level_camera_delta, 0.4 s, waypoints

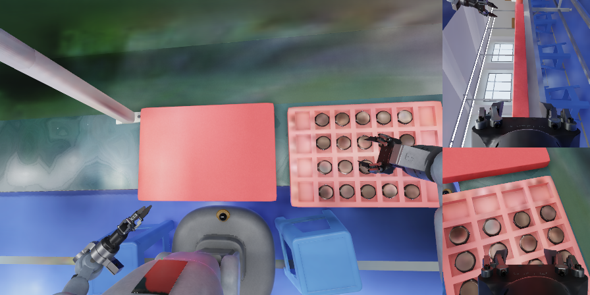R 301 854 96, -28 93 23, 27 -16 95, 61. L -405 992 -84, 70 0 72, 0 100 0, 61. Camera 1008, -13 98 13, 99 13 0

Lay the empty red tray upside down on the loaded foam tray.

R537494365551489494499 L500501500500500500499
